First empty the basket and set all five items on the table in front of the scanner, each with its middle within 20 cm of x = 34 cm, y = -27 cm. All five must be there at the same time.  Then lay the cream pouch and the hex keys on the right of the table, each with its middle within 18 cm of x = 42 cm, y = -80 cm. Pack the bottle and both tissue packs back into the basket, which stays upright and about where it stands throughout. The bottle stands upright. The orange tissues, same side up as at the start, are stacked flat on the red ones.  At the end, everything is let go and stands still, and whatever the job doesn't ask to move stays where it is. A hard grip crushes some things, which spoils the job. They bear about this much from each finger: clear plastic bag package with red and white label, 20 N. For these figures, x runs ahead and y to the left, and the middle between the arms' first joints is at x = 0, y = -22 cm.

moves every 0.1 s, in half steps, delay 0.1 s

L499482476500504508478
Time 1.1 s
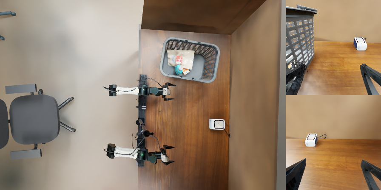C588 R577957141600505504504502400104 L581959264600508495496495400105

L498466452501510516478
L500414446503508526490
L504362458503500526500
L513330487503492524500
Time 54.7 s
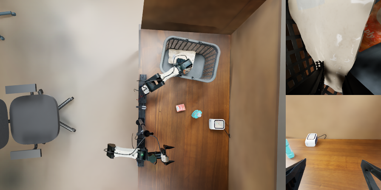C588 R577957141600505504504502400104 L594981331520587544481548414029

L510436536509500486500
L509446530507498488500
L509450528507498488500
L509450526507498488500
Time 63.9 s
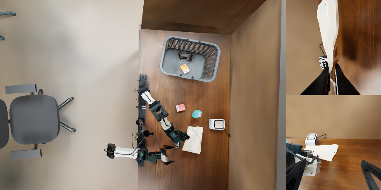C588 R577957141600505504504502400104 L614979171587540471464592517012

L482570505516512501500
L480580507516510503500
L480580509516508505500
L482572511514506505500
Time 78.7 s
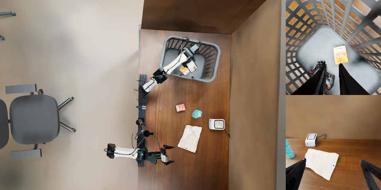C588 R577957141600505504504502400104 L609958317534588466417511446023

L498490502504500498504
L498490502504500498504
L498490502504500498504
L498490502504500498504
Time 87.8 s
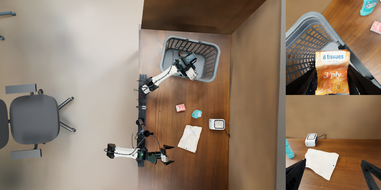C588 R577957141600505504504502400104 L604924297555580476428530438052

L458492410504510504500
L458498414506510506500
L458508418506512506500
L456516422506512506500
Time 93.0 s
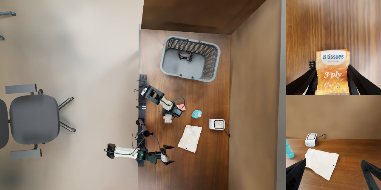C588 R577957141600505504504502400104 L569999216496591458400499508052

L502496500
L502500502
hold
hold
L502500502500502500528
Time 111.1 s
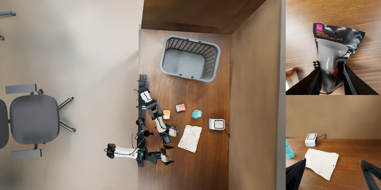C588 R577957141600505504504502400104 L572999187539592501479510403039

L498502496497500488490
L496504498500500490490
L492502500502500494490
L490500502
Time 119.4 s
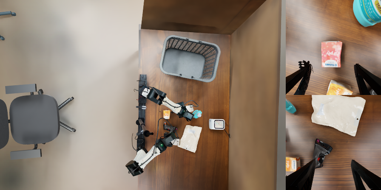C588 R575970174545589497491502400066 L598984230524597508525501403082

R499512558507518524500
R496518552507516520500
R494522546505512520500
R492524542503510518500
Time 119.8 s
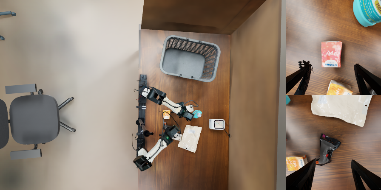C588 R575973182532595494482500402066 L598984230524597508525501403082

R493526530505506512500
R495524522504504506500
R497524516
R495526512
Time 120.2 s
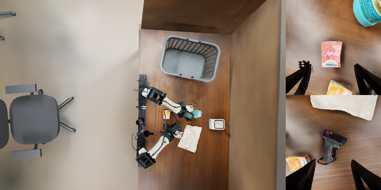C588 R575977185528596495480501402066 L598984230524597508525501403082

R490528506500502506500
R488532505498500506500
R488532505498500506500
R486532503496500506500
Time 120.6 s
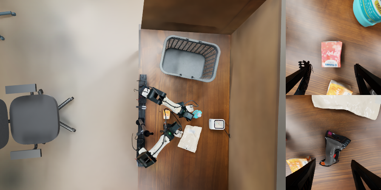C588 R576980186527596495479501402066 L598984230524597508525501403082

R486528503496500506500
R488522501498500506500
R490518500
R490514500
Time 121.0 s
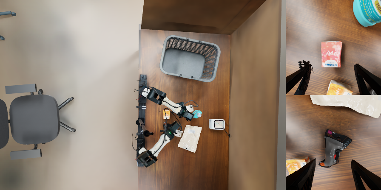C588 R575981186526596495479501402066 L598984230524597508525501403082

R490514498
R490514498
R490514498
R492512500
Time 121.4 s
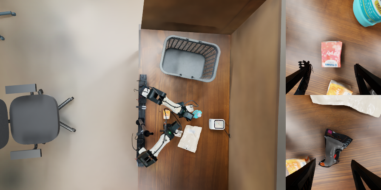C588 R575982186525597495479500402066 L598984230524597508525501403082

R494508500
R496504502
hold
hold
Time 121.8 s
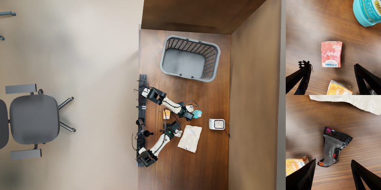C588 R574983186524597495479500402066 L598984230524597508525501403082

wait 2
R498528502500516500500
R494550504500528500500
R492550500498530500500
R496542494496522500500
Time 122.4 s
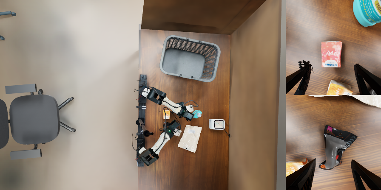C588 R573990187522597493471500404066 L598984230524597508525501403082

R504534496498514496500
R504532492496508496500
R502528490496504496500
R504522490496504496500
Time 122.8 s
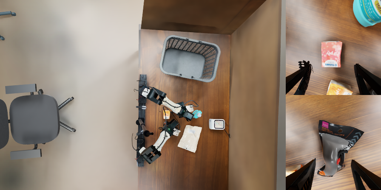C588 R573996188522597493466501406066 L598984230524597508525501403082

R506518492496502496500
R506516492494502496500
R506510492494502496500
R506510492494500496500
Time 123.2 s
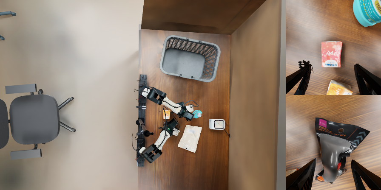C588 R572999188522597492465501406066 L598984230524597508525501403082

R506510492
R506512492
R506506490496500496460
R506502492496500496460
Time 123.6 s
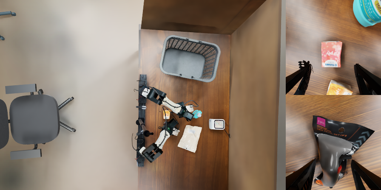C588 R572999188522597493465501406048 L598984230524597508525501403082

R506498492496500496460
R506498492496500496460
R506498492496500496460
R506498492
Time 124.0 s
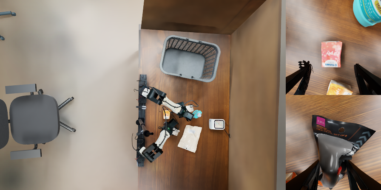C588 R572999188522597492465501406048 L598984230524597508525501403082

R506498492
R506498492
R504498494
R502498494
R502498496
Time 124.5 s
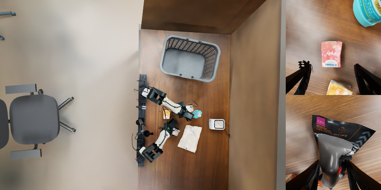C588 R573999187524597491465500406048 L598984230524597508525501403082

hold
hold
hold
hold
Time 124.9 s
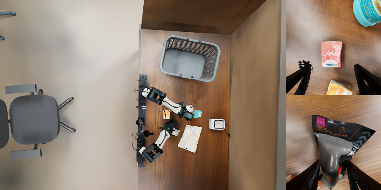C588 R573999187524597491465500407048 L598984230524597508525501403082

R500474500
R498450500
R507406488
R527368485510500496490
R543376474514498491490
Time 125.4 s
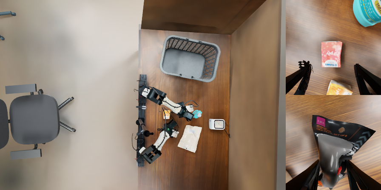C588 R569995182519597485465492407048 L598984230524597508525501403082

R546408460516496493490
R534438448510492500490
R522454465510492502490
R522458465512490501490
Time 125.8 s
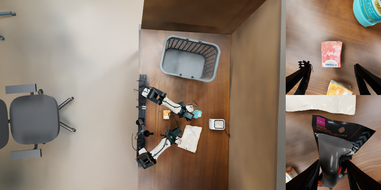C588 R575982170520597486463494407048 L598984230524597508525501403082

R524460457512490499490
R527460443512490499490
R523466439512488499490
R521472437510488502490
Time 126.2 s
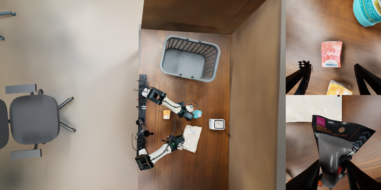C588 R578978158519597487463495407048 L598984230524597508525501403082

R517476437510486504490
R515480435510486504490
R519480435512486499490
R521478437512484497490
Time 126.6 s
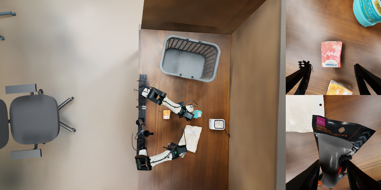C588 R579978144515598487463493407048 L598984230524597508525501403082

R521478437512484495490
R525478437512484493490
R529476435510484494490
R533478432510484492490
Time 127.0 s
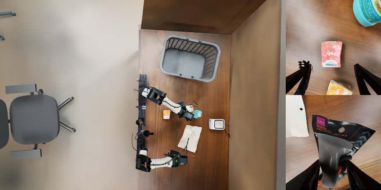C588 R579977129512598488465493407048 L598984230524597508525501403082

R537482432510484492490
R535486430510484492490
R537486428510484490490
R537486426509484488490
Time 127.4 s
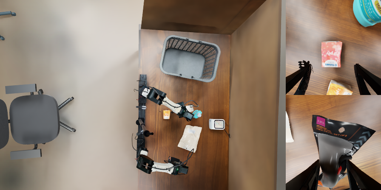C588 R579978115511599489467494406048 L598984230524597508525501403082

R537486426509486488490
R537486426509486488490
R536488422507486486490
R536488422507486486490
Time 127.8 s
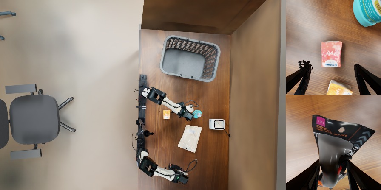C588 R580978103511599491469495405048 L598984230524597508525501403082

R534490420507484486490
R534492418507484484490
R532494418505486484490
R532494418505486484490
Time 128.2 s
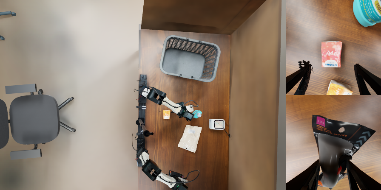C588 R580980087512599493472497404048 L598984230524597508525501403082

R534496416505486482490
R532498416505486482490
R530502417505488482490
R530504417503488482490
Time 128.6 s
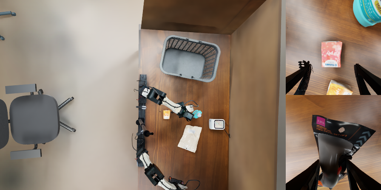C588 R581982075514599494474498403048 L598984230524597508525501403082

R530506417503488480490
R528516419503488480490
R528522419503488480490
R527526427503488480490
